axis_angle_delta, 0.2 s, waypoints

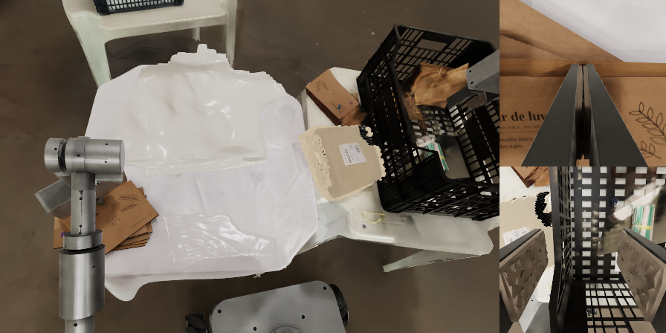R 487 -378 308, 20 -5 -98, -22 -98 0, 47. L 456 498 35, 14 10 -99, 51 -86 -1, 0. Camera 176 295 725, 41 -24 -88, -19 -96 18

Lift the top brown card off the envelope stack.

right position: 0.0 0.0 0.0; gripper: 4.7
left position: -0.7 -0.4 2.1; rotation: 0.44 -0.88 -0.20 0.4
